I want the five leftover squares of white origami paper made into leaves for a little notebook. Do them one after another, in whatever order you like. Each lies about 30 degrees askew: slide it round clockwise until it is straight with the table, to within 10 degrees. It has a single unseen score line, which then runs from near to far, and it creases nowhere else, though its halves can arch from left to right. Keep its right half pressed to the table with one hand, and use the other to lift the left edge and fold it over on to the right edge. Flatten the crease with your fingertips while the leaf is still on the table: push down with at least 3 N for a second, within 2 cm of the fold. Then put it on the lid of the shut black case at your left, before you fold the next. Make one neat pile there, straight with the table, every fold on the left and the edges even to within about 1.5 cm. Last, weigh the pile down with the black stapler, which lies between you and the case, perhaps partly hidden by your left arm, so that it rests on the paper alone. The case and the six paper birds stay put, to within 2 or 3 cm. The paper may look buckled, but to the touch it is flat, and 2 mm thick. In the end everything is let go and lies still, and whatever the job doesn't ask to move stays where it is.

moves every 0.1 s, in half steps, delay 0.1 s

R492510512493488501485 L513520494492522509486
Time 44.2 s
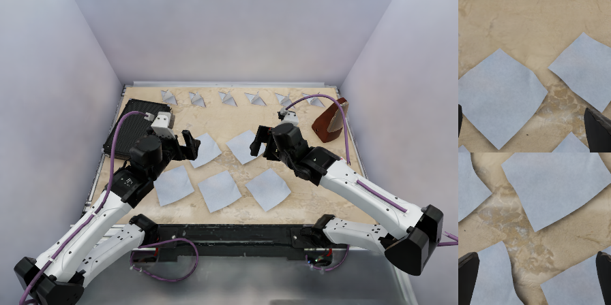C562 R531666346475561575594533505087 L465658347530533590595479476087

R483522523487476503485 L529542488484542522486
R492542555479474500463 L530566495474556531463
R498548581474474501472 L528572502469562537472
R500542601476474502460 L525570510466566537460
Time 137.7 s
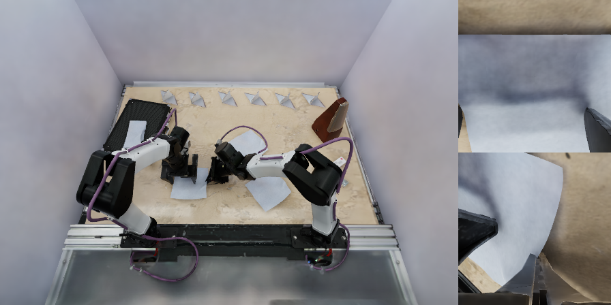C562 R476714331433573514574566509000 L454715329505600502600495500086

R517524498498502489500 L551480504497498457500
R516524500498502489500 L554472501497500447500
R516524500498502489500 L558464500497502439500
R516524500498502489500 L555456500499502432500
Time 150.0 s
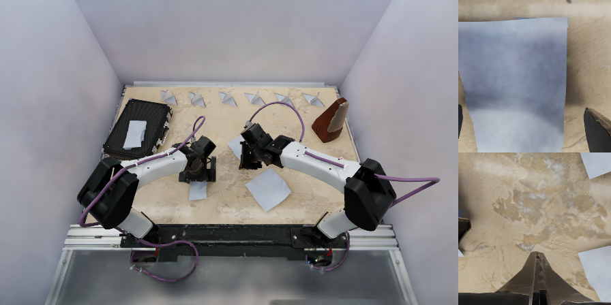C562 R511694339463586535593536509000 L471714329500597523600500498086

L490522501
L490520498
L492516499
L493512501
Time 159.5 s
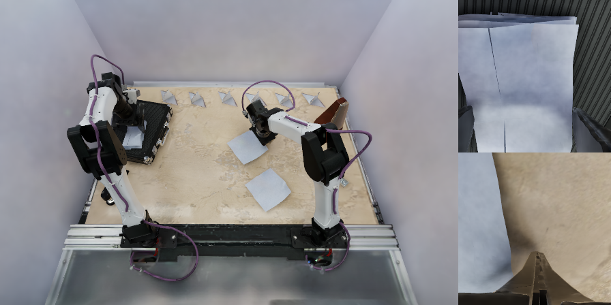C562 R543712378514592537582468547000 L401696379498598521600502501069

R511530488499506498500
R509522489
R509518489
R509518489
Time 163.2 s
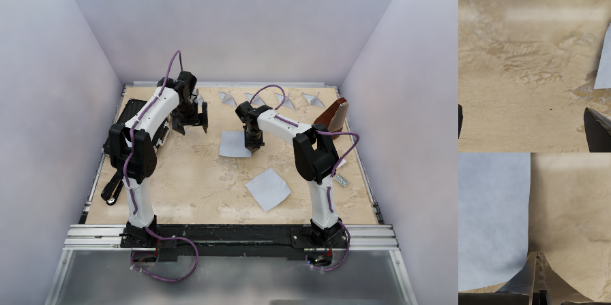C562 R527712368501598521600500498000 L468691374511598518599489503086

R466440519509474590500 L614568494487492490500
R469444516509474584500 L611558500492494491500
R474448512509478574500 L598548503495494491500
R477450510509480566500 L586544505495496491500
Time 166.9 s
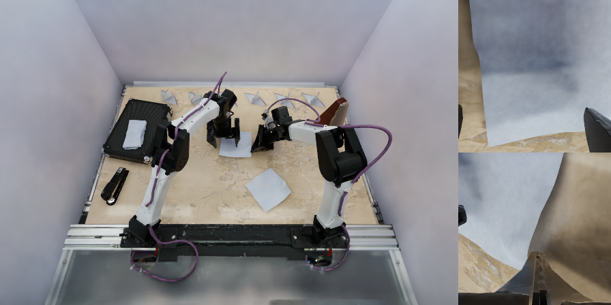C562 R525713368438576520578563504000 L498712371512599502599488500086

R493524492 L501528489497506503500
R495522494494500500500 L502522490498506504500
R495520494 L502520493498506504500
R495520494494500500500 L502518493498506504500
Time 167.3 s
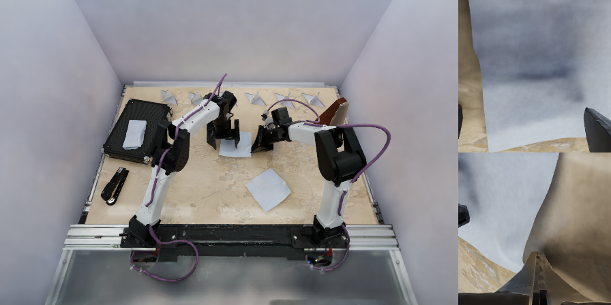C562 R524713368437575520577564504000 L497714370512599502599488500086

R496522493493500498500 L502518493498506504500
R496522493493500498500 L503516492498506504500
R496520493493502498500 L503516492497506503500
R499520493495502497500 L502516493
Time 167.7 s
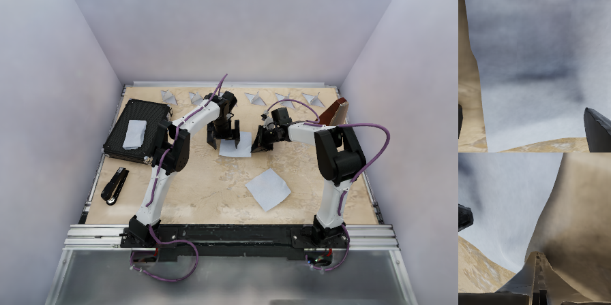C562 R524713368436574520576564504000 L497714370512599502599488499086

R499520493495502494500 L499512496
R502520493495500494500 L497508500
R501518492495500494500 L497508500
R501518492496500495500 L497508500
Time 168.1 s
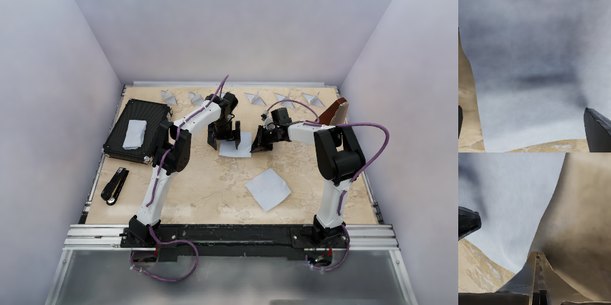C562 R523713368435574520575566503000 L498715369512599501599489497086

R502518493495500494500 L497508500
R503518492495500494500 L499508498
R503518492495500494500 L499508498
R503518492496500493500 L497508500
R503518492496500493500 L497508500
R503518492496500493500 L497508500
R503518492496500493500 L497508500
R503518492496500493500 L507504496
R503518492496500493500 L517500496
R503518492496500493500 L526500496
R503518492496500493500 L533500495
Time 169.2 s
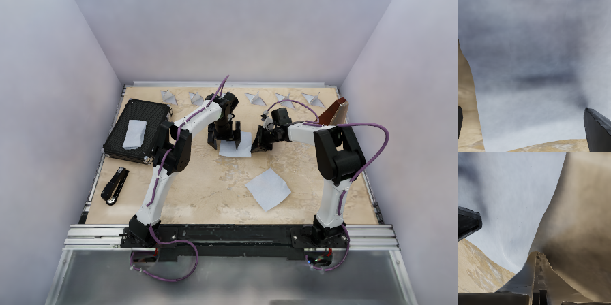C562 R523714368435573519575566503000 L498715369510599500599490497086

R503518492496500493500 L543498497
R503518492495500494500 L555496500503498492500
R503518492496500493500 L558494500504498486500
R503518492496500493500 L557492501503496479500
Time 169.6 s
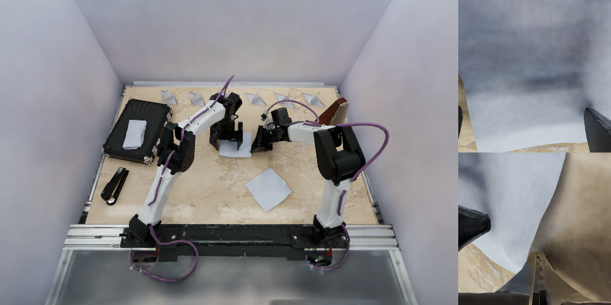C562 R523714368435573519575566503000 L500715369507600500600493495086

R503518492496500493500 L552488502502496469500
R503518492496500493500 L552482502501496462500
R503518492496500493500 L555474503501496452500
R503518492496500493500 L561468503500498442500
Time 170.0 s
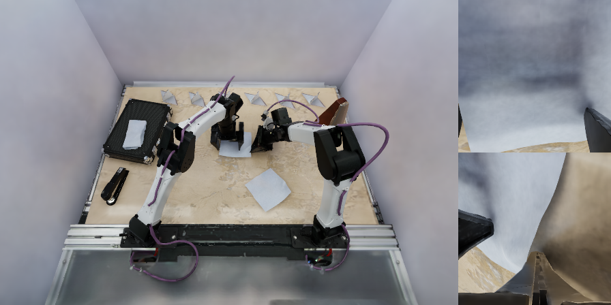C562 R523714368435573519575566503000 L501715369508600501600492495087

R503518492496500493500 L559458502499500435500
R503518492496500493500 L559450502500500429500
R503518492496500493500 L557442501500502426500
R503518492496500493500 L557434501501502425500
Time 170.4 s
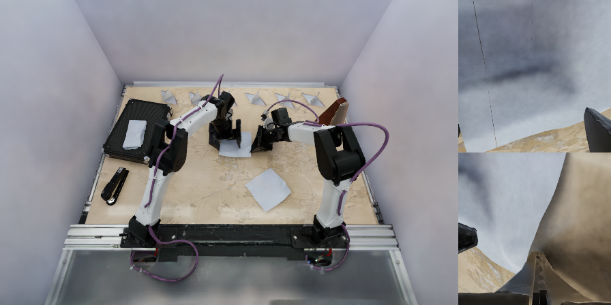C562 R523714368435573519575566503000 L502713369528596500596472498087

R503518492496500493500 L551434498503502426500
R503518492496500493500 L500500500500500500500
R503518492496500493500 L500500500500500500500
R503518492496500493500 L511506506501500507500
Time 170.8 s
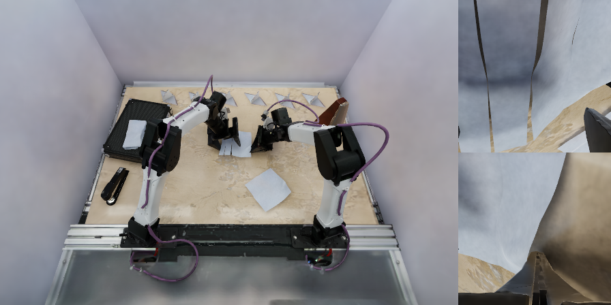C562 R523714368435573519575566503000 L502711368542591497591458501086

R503518492496500493500 L510504505504500505500
R503518492496500493500 L510504505504500505500
R503518492496500493500 L508504506
R503518492496500493500 L535476507511502482500
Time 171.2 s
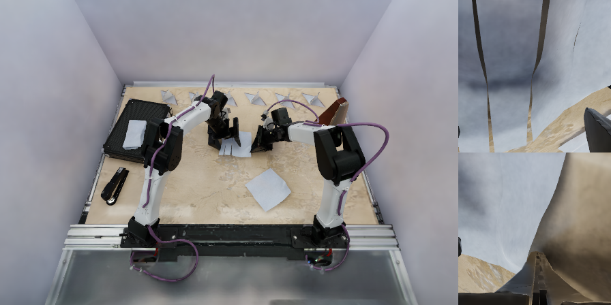C562 R523714368435573519575566503000 L503711368540591496592460501086

R503518492496500493500 L562448507517506462500
R503518492496500493500 L554446504515504453500
R503518492496500493500 L543442500511502446500
R503518492496500493500 L531448502509500455500
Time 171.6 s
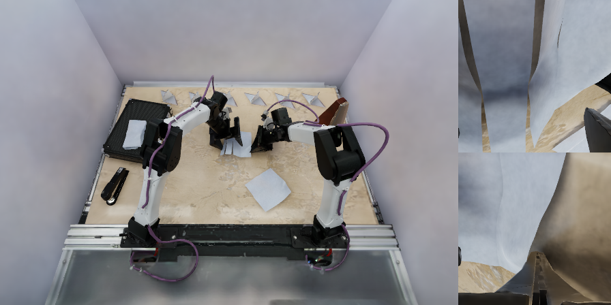C562 R523714368435573519575566503000 L505710368548588498588452499086

R503518492496500493500 L522452504507498468500
R503518492496500493500 L500500500500500500500
R503518492496500493500 L500500500
R503518492496500493500
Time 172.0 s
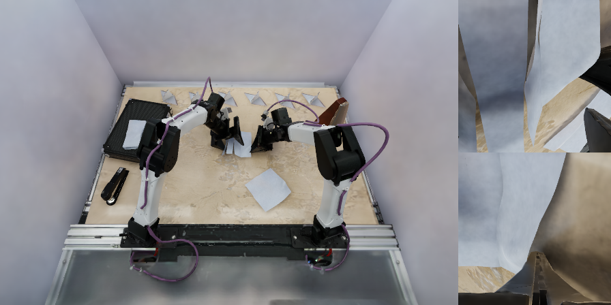C562 R523714368435573519575566503000 L507709368555583498583445499086

R503518492496500493500
R503518492496500493500
R503518492496500493500
R503518492496500493500 L502474499502498490500
R503518492496500493500 L504448499504498478500
R503518492496500493500 L504450499503498479500
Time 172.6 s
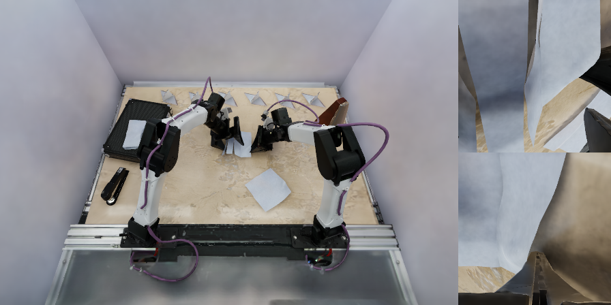C562 R523714368435573519575566503000 L507709368555583498583445499086

R503518492496500493500 L503452500504498480500
R503518492496500493500 L506454500503498485500
R503518492496500493500 L506454500504498486500
R503518492496500493500 L506454500504498486500
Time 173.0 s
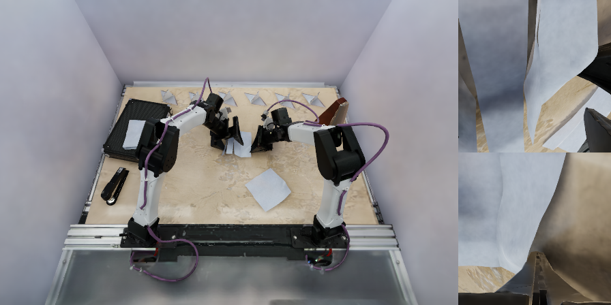C562 R523714368435573519575566503000 L507709368557582498582443499086

R503518492496500493500 L506454500504498486500
R503518492496500493500 L504456502502498487500
R503518492496500493500 L505456503504498489500
R503518492496500493500 L507460508505498490500
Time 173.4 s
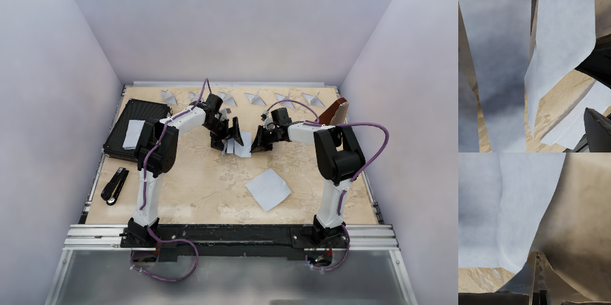C562 R523714368435573519575566503000 L507708367559580497580441500086

R503518492496500493500 L504472507505498493500
R503518492496500493500 L501488507
R503518492496500493500 L498504504
R503518492496500493500 L497512503
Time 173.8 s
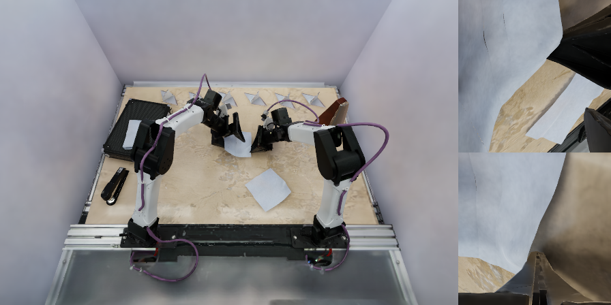C562 R523714368435573519575566503000 L508702367563578500578437498086

R503518492496500493500 L498512501
R503518492496500493500 L497512500
R503518492496500493500 L497512500
R503518492496500493500 L497512500
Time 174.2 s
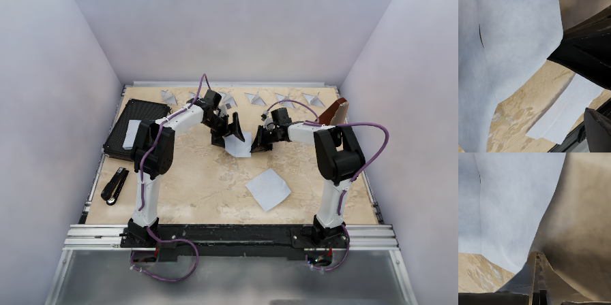C562 R523714368435573519575566503000 L508702368563578500578437499086

R503518492496500493500 L498510501
R503518492496500493500 L500510500
R503518492496500493500 L500510500
R503518492496500493500 L500510500
R503518492496500493500 L508492503501502486500
R503518492496500493500 L517476507502502466500
R503518492496500493500 L518472503500500460500
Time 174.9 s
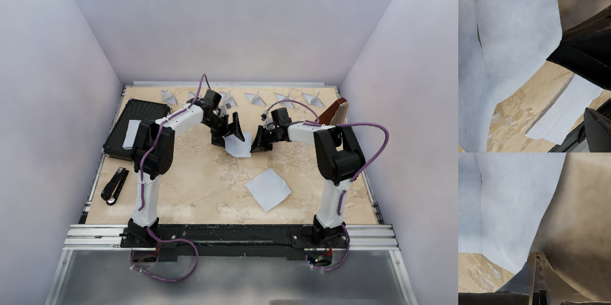C562 R523714368435573519575566503000 L508702368563577500577437498086

R503518492496500493500 L517466501499498459500
R503518492496500493500 L531456502502500466500
R503518492496500493500 L547448502506500471500
R503518492496500493500 L558454500510502478500
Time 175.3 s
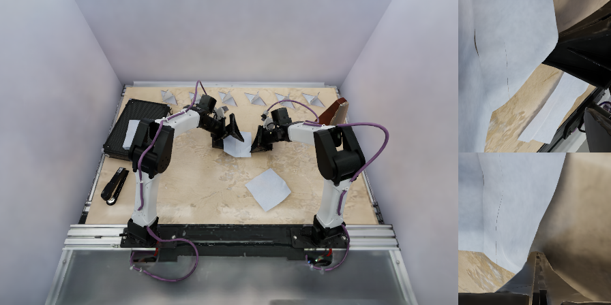C562 R523714368435573519575566503000 L509703368574567500567426503086

R503518492496500493500 L563470496507504483500
R503518492496500493500 L558488487506506489500
R503518492496500493500 L549504484503508492500
R503518492496500493500 L531518489502506496500
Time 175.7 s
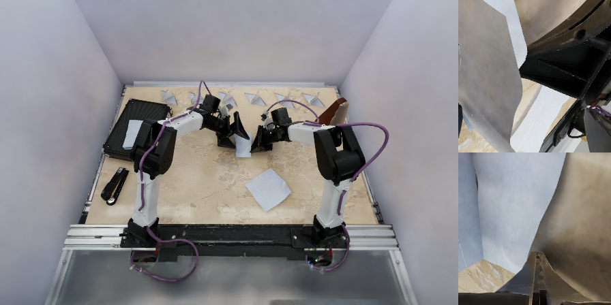C562 R523714368435573519575566503000 L515701369578563502563422501086

R503518492496500493500 L518530493
R503518492496500493500 L511536491
R503518492496500493500 L506534489497502500500
R502510493496500493500 L505528488498502501500
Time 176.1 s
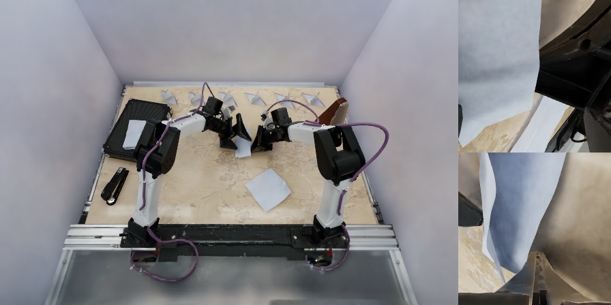C562 R523714368435573519575566503000 L517705369578562502562422500086

R503502495493500492500 L504524489497502503500
R509496489493496492500 L504522489497502505500
R514492483493494492500 L505524488497502508500
R543484489495500488500 L504526486496502511500
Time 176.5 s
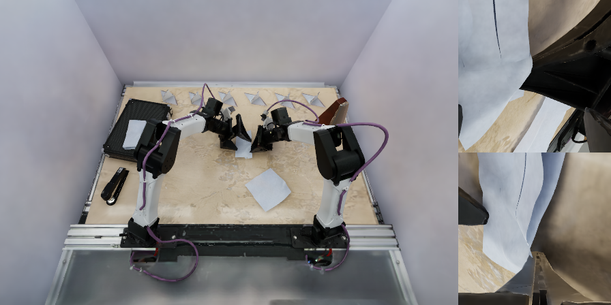C562 R523714368435574519575566503000 L517705369579562502562421500086

R574476494496506483500 L503528485493502514500
R579458511500514476500 L497528481493502522500
R577442531509518468500 L493528477491500529500
R555426545518518472500 L501512489498502534500
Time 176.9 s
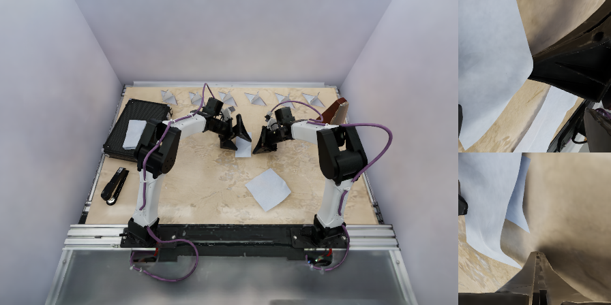C562 R528714367438577517578563499000 L517705369578563502563422500086

R539416554525514473500 L511498501506502534500
R526414549525510483500 L484488509517498535500
R518418542524508488500 L452484512526494533500
R512428532520506493500 L414480514529488533500
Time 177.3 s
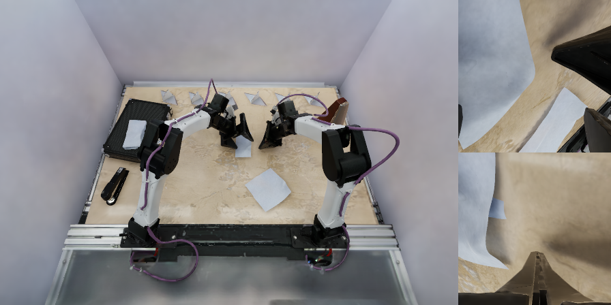C562 R535711372452584524586550494000 L517706370568573504573432499086

R508434525516504497500 L394458518536484532500
R505436522516502500500 L382440528543482532500
R503434521515500503500 L380436535545482530500
R499444520515508487500 L390440534545484527500
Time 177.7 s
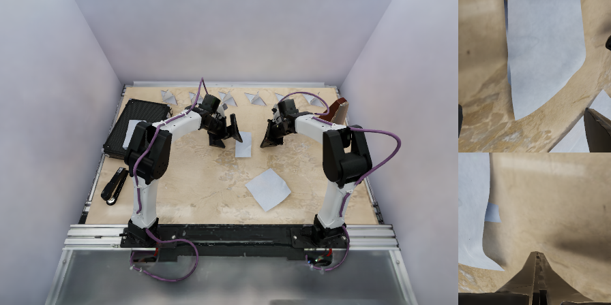C562 R537710373456586526588547493000 L503705370555581517583444497086

R496452517512514471500 L398446532542484527500
R471462506512516458500 L413456528539486524500
R448474492508514451500 L424458526535488522500
R432482485505512448500 L442460524530492516500
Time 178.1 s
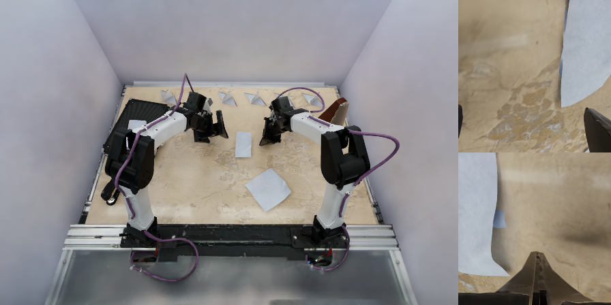C562 R534708374468590530593535493000 L488700373543584533589455497086

R430492486504512446500 L455462521526494512500
R440506491502514448500 L470466518521496509500
R454516490499514450500 L482470513515498505500
R462510496503514461500 L492470512514500504500
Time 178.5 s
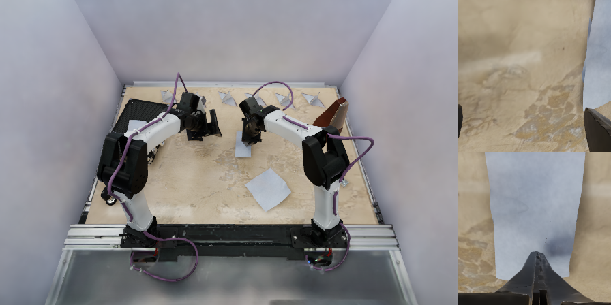C562 R517706372488594533599514496000 L482699374538583540592460497086

R463500506508512472500 L494472511513500502500
R485506505506510482500 L495472510513500502500
R506516500504508486500 L495472510513500502500
R518514500501508489500 L497472508511500501500
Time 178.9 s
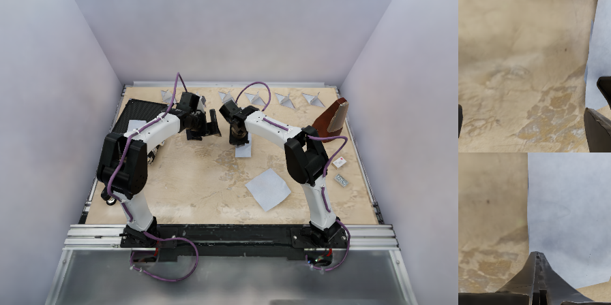C562 R510708372499594534600503495000 L481698375537583541592461497086

R518510500501508492500 L498480507508500501500
R517508498499506493500 L498492504
R516508500499506493500
R514506498499506493500 L500508497
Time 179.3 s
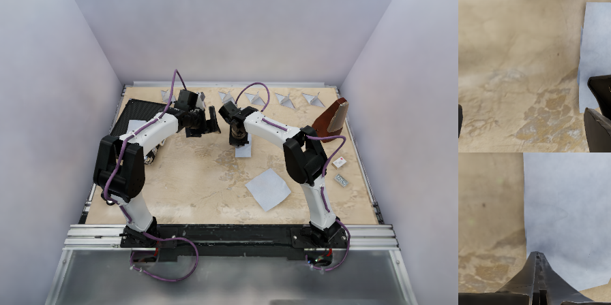C562 R510709372501594535600501494000 L481694376537581545592461494086

R514506498499506493500 L502508499
R513504500499506496500 L502506499
R510500499 L502506499
R506498500 L502506499
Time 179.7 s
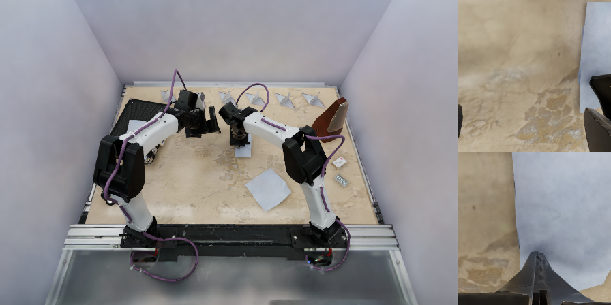C562 R511710372504594534600498492000 L481694376537581545592461494086

L502506499
L502506499
L502504499
L500506500
R494506502501498502500 L500506500
R488514508501496502500 L500504500
R488520508 L500504500
R489526509 L500504500
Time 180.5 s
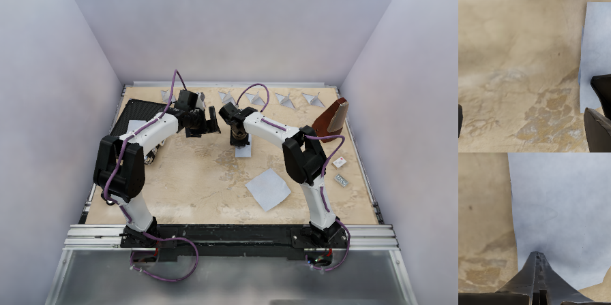C562 R512710371505594534600498492000 L481694376537581545592461494086

R489528509 L500504500
R492530509505496503500 L500504500
R492534507504496502500 L500504500
R494540505
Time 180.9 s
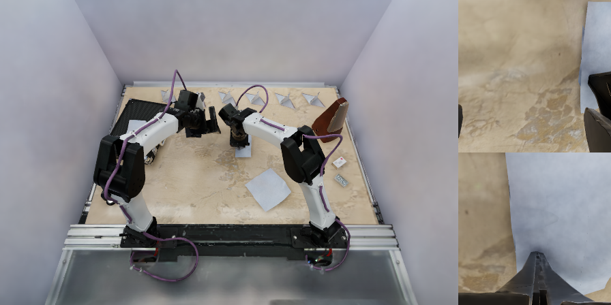C562 R512712371506594533600497492000 L481694376537581545592461494086

R494540505
R494540505
R495540507
R494540505
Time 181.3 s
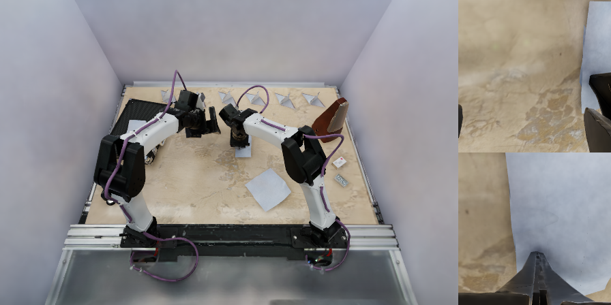C562 R512712371505594534600498492000 L481695376537581545592461494086

R494540505
R494540505
R494540505
R494540505
R494540505
R495540507
R494540505
R494540505
R494538505
R495540507
R494540505
R494540505
R495540507
R494540505
R494540505
R500518500499498498500
R505498493
R502488499
R498478501501498502500
R490488506
R479498510
R479504513503496503500
R481514511
R485520505
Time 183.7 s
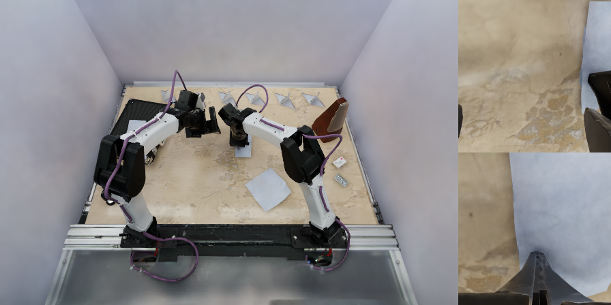C562 R511712372505594534600498492000 L481695376537581545592461494086

R485528505
R487534503501496502500
R490540501
R490540501
R487540500
R489540502
R489540502
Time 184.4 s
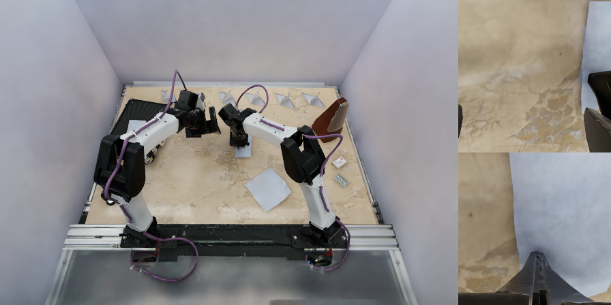C562 R511712372505594535600498492000 L481695376537581545592461494086

R489540502
R490540501
R487540500
R490540501
R489540502
R489540502
R487540500
R487540500
R489540502
R489540502
R490540501
R487540500
R489540502
R489540502
R489540502
R500500500500500500500
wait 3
R493522501
R486542502500496500500
R487542500
R487540500
R487540500
R489540502
R487540500
R487540500
R489540502
R489540502
R489540502
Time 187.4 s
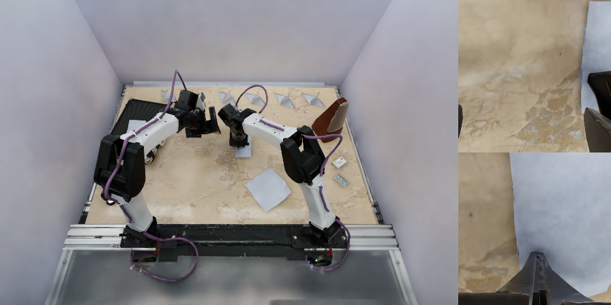C562 R511712372506593535600497492000 L481695376537581545592461494086

R489540502
R489540502
R489540502
R489540502
R489540502
R489540502
R489540502
R487540500
R500500500500500500500
hold
hold
hold
R493522501498498501500
R487542500498496501500
R489540502
R489540502
R489540502
R489540502
R489540502
R489540502
R489540502
R487540500
R489540502
R489540502
R487540500
R487540500
R489540502
R489540502
R489540502
R500500500500500500500
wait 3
R497512503
R494524502
R496528501
R497534500
R497534500
R497532500
R497532500
R497532500
R497532500
R497532500
R497532500
R497532500
R497532500
R497532500
R497532500
R497532500
R497534500
R497532500
R497532500
R497532500
R497532500
R497532500
R497534500
R502516496497500500500
R505500493496500498500
R491484502500494506500
R479468513502488511500
R516456513503484519500
R553446510502480527500
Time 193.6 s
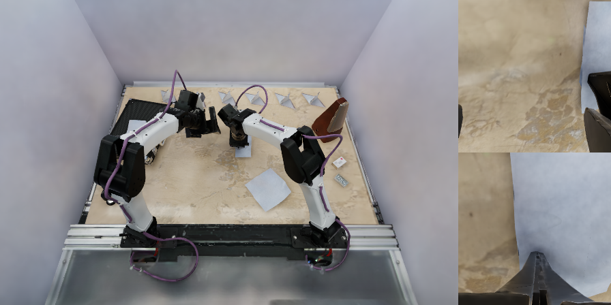C562 R511712372506593535600497492000 L481695376537581545592461494086

R589436505502480536500 L507514496496494514500
R614426507503480537500 L515530493494488529500
R606414519508478543500 L552544490491490542500
R589408521514474546500 L588560480486496549500
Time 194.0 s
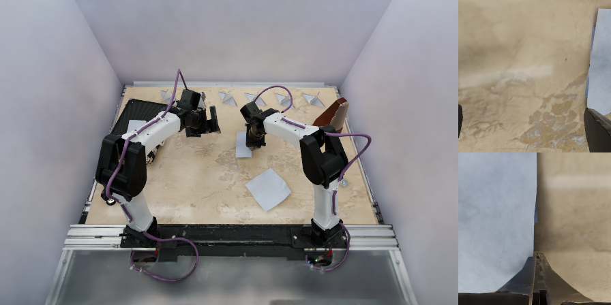C562 R529710370495595530600507495000 L482695377530584546595467497086

R582412519517474544500 L608566475485500553500
R582420516517476541500 L608566475486500554500
R571428515516480537500 L604554492494498545500
R561432516517482532500 L603542506500498537500
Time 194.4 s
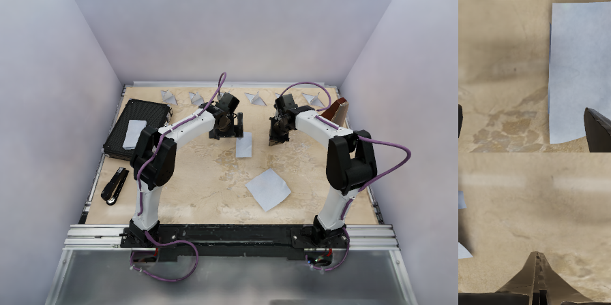C562 R547703372479593531597523496000 L504703376515590541599487493086

R540438516517484525500 L569546507502498527500
R529444512515486521500 L537556500501496523500
R508448509516486515500 L497560487496496520500
R497452505515488514500 L482554489496494517500
